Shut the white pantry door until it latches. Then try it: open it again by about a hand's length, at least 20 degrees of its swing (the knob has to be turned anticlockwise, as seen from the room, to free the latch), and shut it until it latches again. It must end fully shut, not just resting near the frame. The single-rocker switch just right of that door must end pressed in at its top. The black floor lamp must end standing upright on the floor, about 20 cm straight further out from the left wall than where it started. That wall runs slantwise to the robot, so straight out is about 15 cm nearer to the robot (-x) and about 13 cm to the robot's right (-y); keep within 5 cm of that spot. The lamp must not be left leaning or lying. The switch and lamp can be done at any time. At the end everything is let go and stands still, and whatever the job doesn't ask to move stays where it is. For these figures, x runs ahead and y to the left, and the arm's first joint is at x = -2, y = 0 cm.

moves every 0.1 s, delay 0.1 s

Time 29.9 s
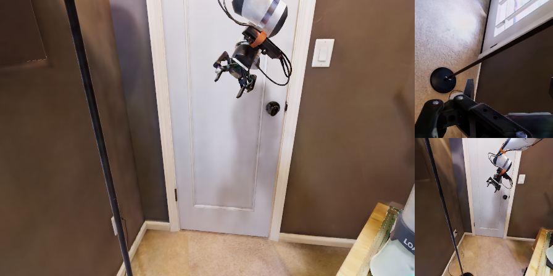C523 R512539430459563434420441494088e571461366

R450471419451524521500
R453465418450524520500
R457460417450524519500
R461457417449524518500
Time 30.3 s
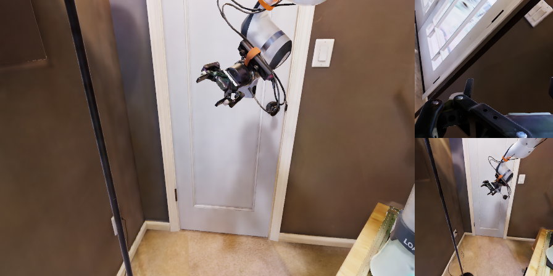C523 R493536411429516431442432545088e572459364

R466454417449524516500
R470452417448523514500
R472452418449522512500
R474453419450521510500
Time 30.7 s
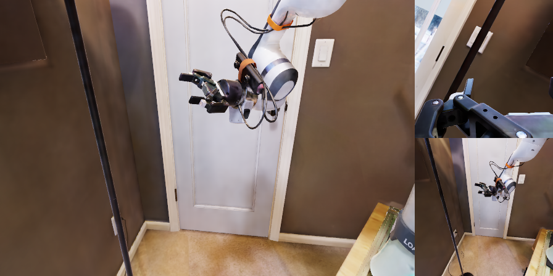C523 R479527393415474454468455584088e574454355

R474459424458516507500
R474465428466512504500
R476471440477507501500
R476475451484503501500
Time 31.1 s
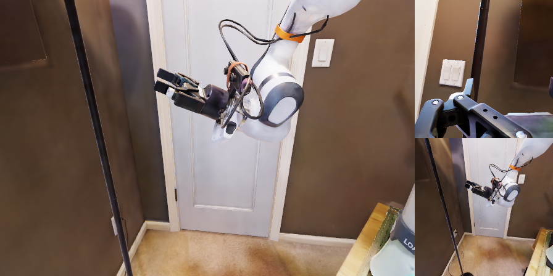C523 R467517373412455484488488599088e577448341

R480481464490501500500
R481486474492500501500
R486492482494500500500
R487494486495499500500
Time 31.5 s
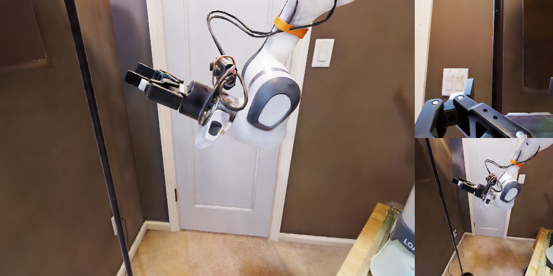C523 R459512363412454489490495599088e579446334

R492495491495499500500
R496495493496499501500
R499497495496499501500
R500498495496499501500
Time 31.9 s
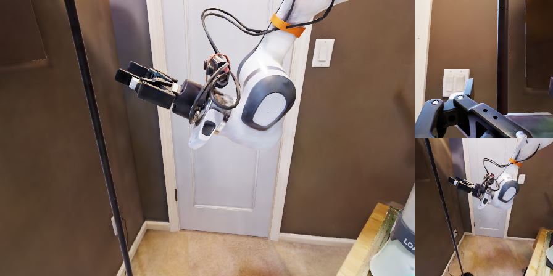C523 R456512361412454489490496599088e579446333

R500498495496499501500
R500498495496499501500
R500498495496499501500
R501499496497499500500
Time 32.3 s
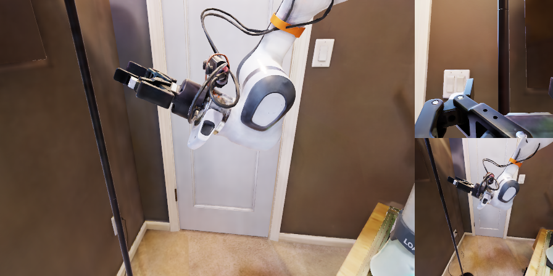C523 R456511360412454490490497599088e578446333

R502499498
R503500500
R504500501
R504500501
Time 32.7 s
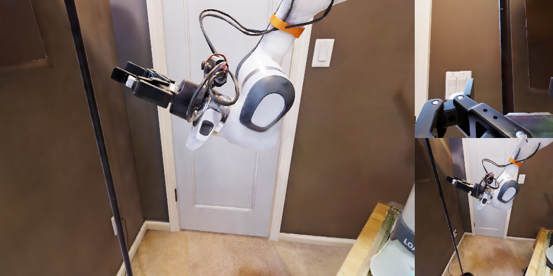C523 R455511360412453490489499599088e578446333

R503500500
R503499499
R502498498
R502497498
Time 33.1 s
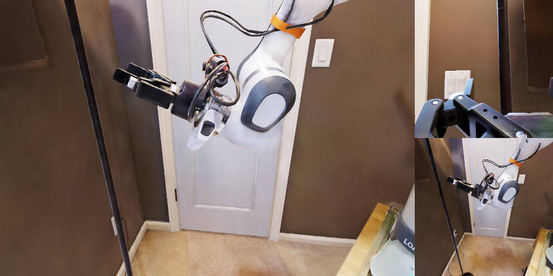C523 R456512360412454491489500599088e578446333

R502497499
R501498499
hold
hold
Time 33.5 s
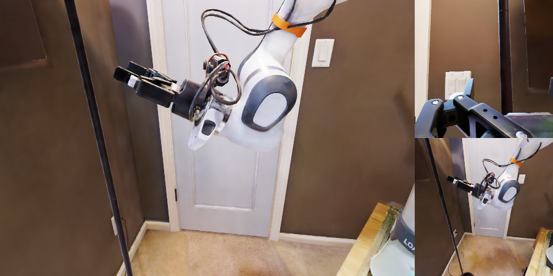C523 R456511360412453490489500599088e579446332

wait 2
R493501500
R487501501
R473502501
R460502502
R450505502
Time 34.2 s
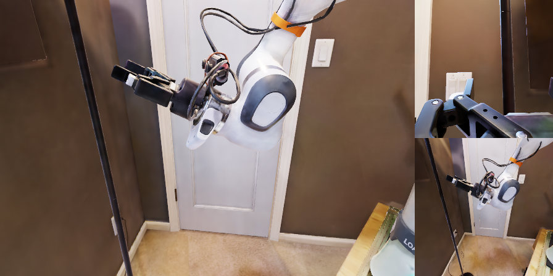C523 R455510359412453490489499599088e578446332

R445507502
R448509502500500500469
R452510502500501500469
R461510503500501499473
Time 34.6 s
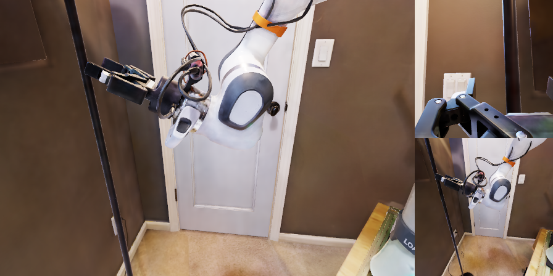C523 R444509358413453490488500599080e573448334

R469510503501501499483
R477508503501501499460
R483507503501502499460
R485506503501502499460
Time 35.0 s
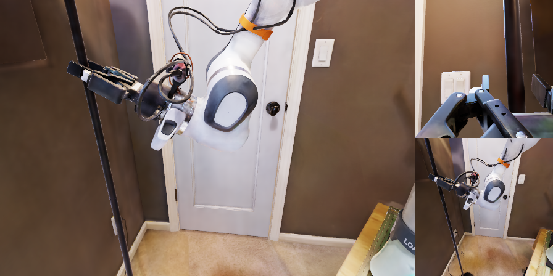C523 R438510358413453490488500599050e568449335

R487506502501502499460
R487506502501501499465
R488506502501501499474
R490506506501501500479
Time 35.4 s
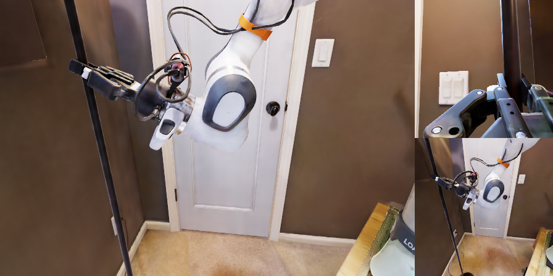C523 R437510359412453490489501599021e568449335

R493507511501501500479
R496506523499501500479
R498505534
R501505547497500500490
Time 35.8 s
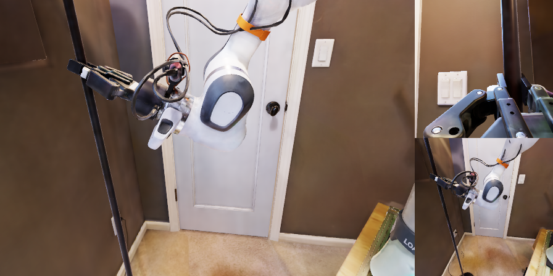C523 R437510360412453491489501599021e567450336

R502504556496500500490
R504505560496500500490
R504505559496500500490
R506506547497498500490
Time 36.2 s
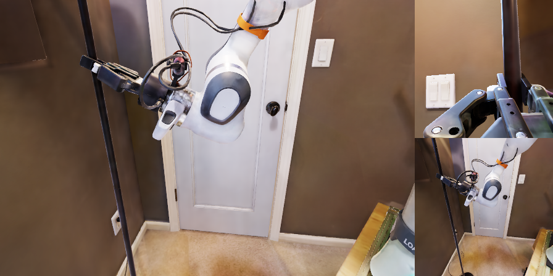C523 R437509373412452493490504599021e566451339

R508507536497495500490e495508522
R511507520498490501490e496508522
R515507509499486501490
R519507502499481502490
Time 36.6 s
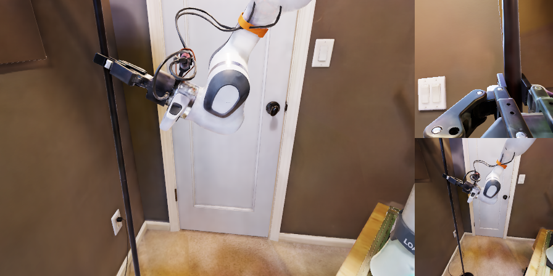C523 R439509382413452490486506599021e566452343

R523507498499478502490
R526507497499474503490
R529507499499473503490
R531507500498472503490
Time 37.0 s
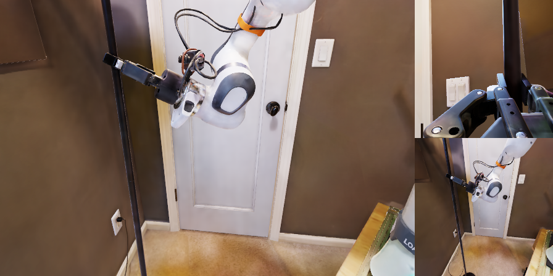C523 R444509379417451472465505594021e566454348

R531507501498471502490
R532507501498471502490
R532507501498470502490
R532507501498470502490
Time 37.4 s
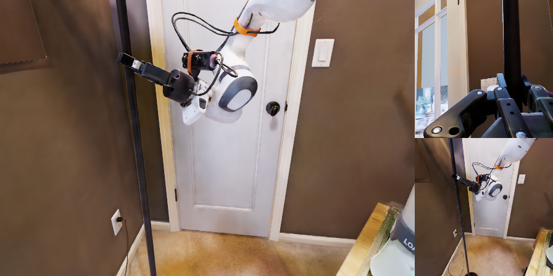C523 R453509377429450451442504581021e564457355

R532507501498469502490
R533507501498470502490
R534507502498470501490
R532508503498473501490
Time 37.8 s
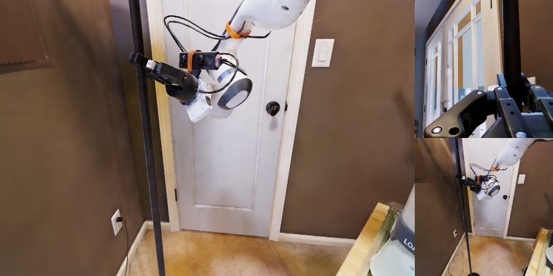C523 R460509375445448434422502563021e560463361

R530508505498476501490
R525508506498481501490
R522508507499484500490
R517508507499489500490
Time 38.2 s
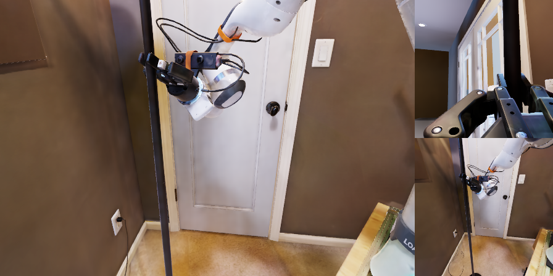C523 R466509374460447425411501546021e557468366

R514508507499492499490
R512508508499495499490
R512508508499496499490
R512508507499496499490
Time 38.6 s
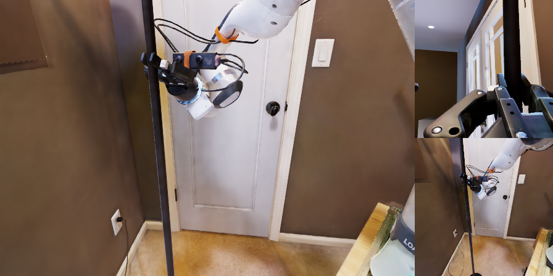C523 R467509374464447423409501542021e556469367

R512508507499496499490
R512508507499496499490
R510508507499497499490
R508508506499497499490
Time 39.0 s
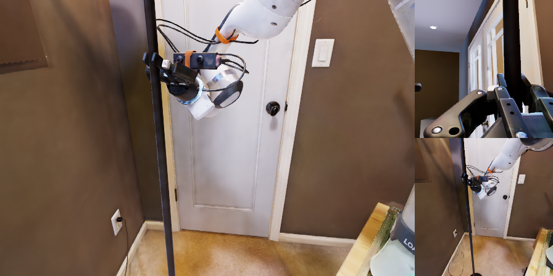C523 R468509375465447423409501541021e556470368

R505508505
R503509503
R502509502
R502509501
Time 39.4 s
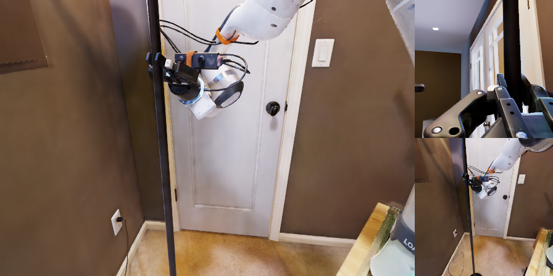C523 R469509376466446423408501540021e556471368

R502509501
R502509501
R504506502499497499490
R505503503499495499490
R508503499499490499490
R511503496500486499490
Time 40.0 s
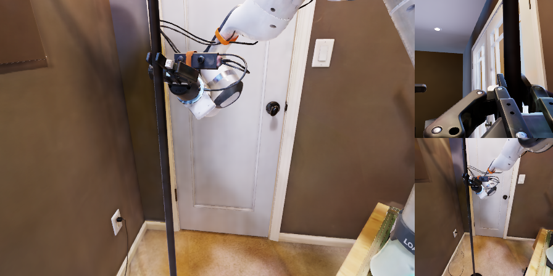C523 R470509376467446422408501539021e556471369

R517503494500481499490
R521503493500477500490
R526503496500472500490
R530503499500469500490
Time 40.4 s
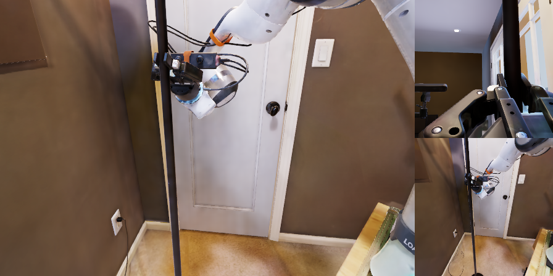C523 R475509374481447418403500523021e554475371

R534503502500467501490
R535503504500466501490
R534503506500468502490
R531503506500470502490
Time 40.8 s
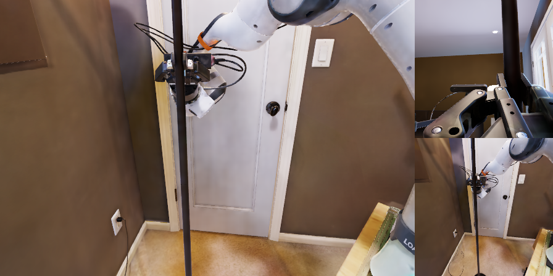C523 R484509372507446416400499493021e550482374

R527503506501474502490
R524503506501477502490
R517504500501482501490
R513504494502486501490
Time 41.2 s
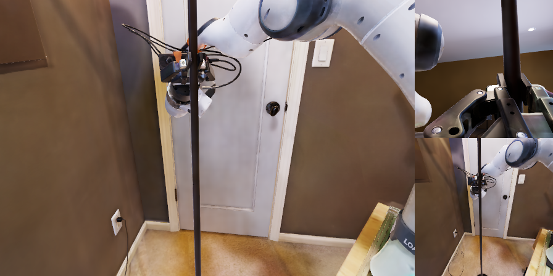C523 R492508373528446421405497469021e547488376

R507504481503491501490e499497497
R503505471504494501490e501487492
R501505460505497501490
R499506452505501501490
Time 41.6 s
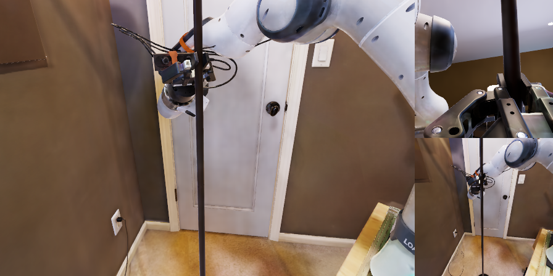C523 R495509369537447424410497458021e545489375

R498506447506503501490
R499507446506504501490
R500506453505505501490
R502506462504505501490
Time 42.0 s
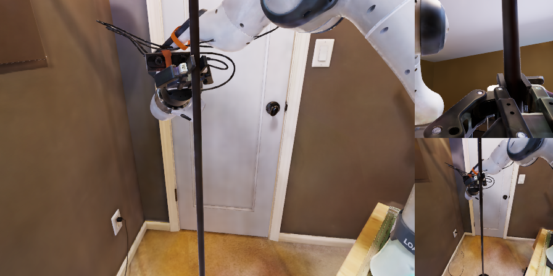C523 R494509357539451422411499455021e545483371

R503505475503505501490
R504504485502505501490
R503503490501505501490
R501503489501505501490
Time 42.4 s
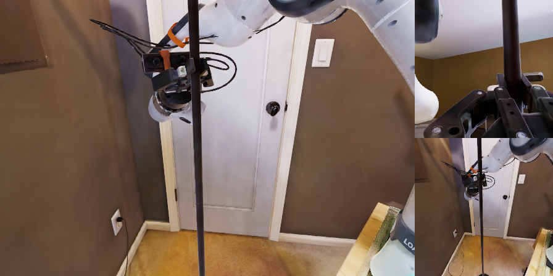C523 R494510352539452422410499455021e545480368

R501503489501504500490
R501503489501504500490
R501503489501504500490
R501503489501504500490
R501503489501504500540
R501503490501504500540
R501503491501504500540
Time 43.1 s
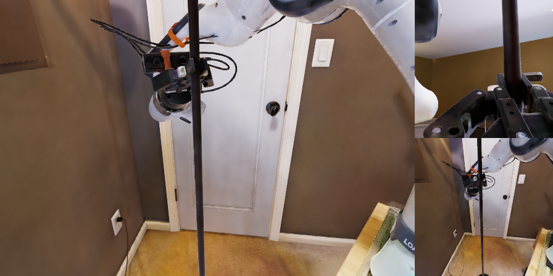C523 R494511352539452421410500456026e545480368

R502499493500503501540
R500496501501502501540
R497494508501502502539
R491494521501502502530
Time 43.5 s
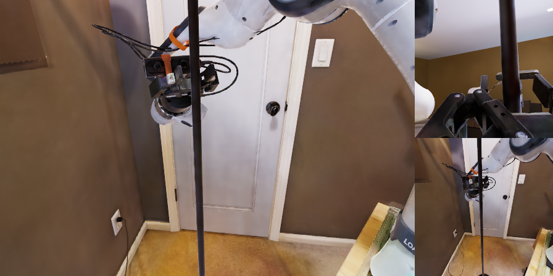C523 R494512351537452420409500458062e546480368

R485494533501501502521
R480494542500500501512
R479494547
R482495544498498501500
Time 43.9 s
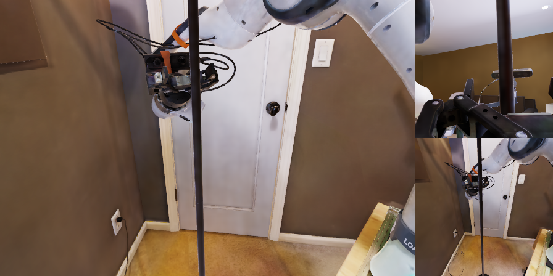C523 R490512358534454418408501461088e546484371

R485496540498497501500
R490496530498496501500
R493495523498495502500
R497494515499495502500
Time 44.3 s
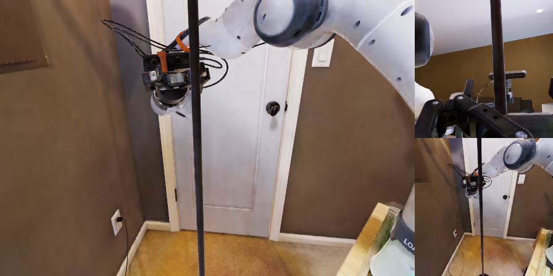C523 R486512368532453418407502463088e544492376

R499493509499496502500
R500492506499496502500
R501490505498497502500
R501490505498497502500
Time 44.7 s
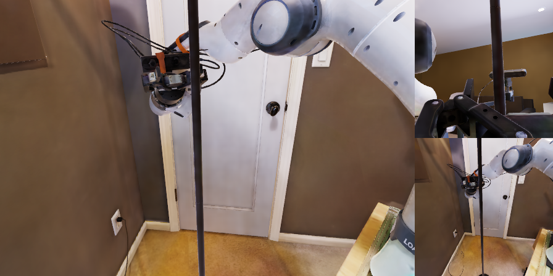C523 R485513370533454418408502462088e543495377

R501490505498497502500
R501492504498497501500
R501496503
R501499502
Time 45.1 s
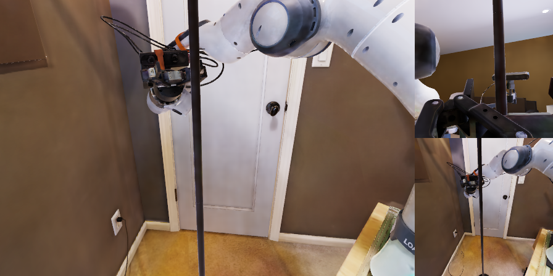C523 R485511371536453419409500460088e543496377

hold
hold
hold
hold
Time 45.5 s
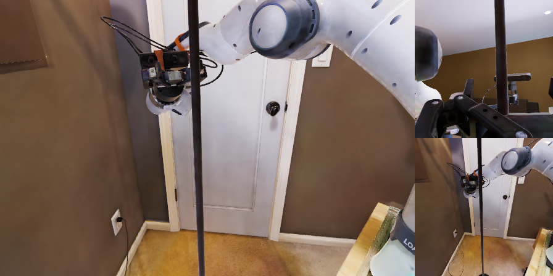C523 R485511371537453420409499459088e543497378

hold
R499499499
R500499499
R500499499
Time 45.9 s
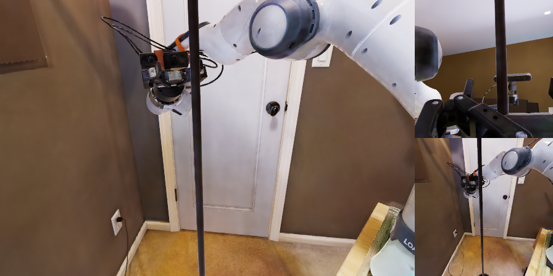C523 R485511372537453420409499459088e543497378

hold
hold
hold
hold
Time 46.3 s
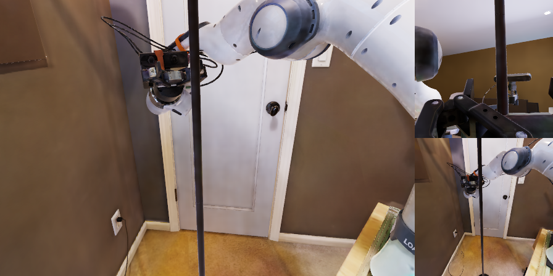C523 R485511372537453420409499459088e543497378

hold
hold
hold
hold
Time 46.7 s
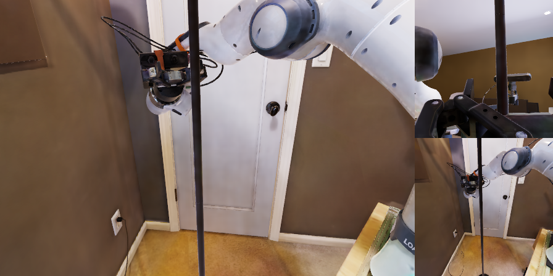C523 R485511372537453420409499459088e543497378

done
